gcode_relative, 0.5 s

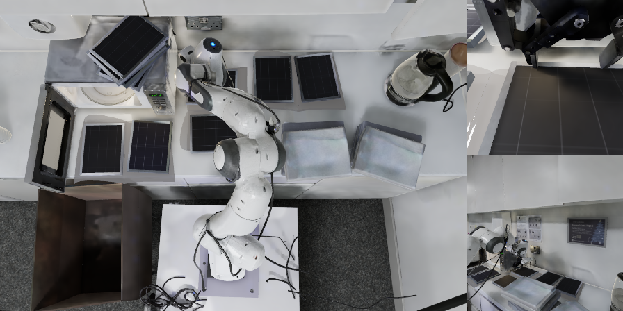R 648 197 25, -2 37 -93, 100 4 0, 88. Camera -14 3 1410, 25 -1 -97, 3 -100 2

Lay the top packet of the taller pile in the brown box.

G91 G1 X-26.8 Y-35.5 Z58.2 A0.9 B2.5 C-9.2 S87.2
